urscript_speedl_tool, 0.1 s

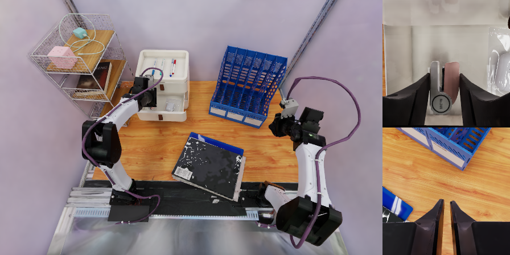R 366 664 402, -20 58 79, 97 0 24, 9. L -229 724 596, 4 69 73, 100 0 -5, 34. Camera 860, -1 86 51, 100 1 0

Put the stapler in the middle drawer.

speedl(in_tool([0.000, 0.000, 0.000, 0.00, 0.00, 0.00]), a=5) # right
rq_move(231) # right
speedl(in_tool([-0.008, 0.001, -0.001, 0.00, 0.00, 0.00]), a=5) # left
rq_move(255) # left
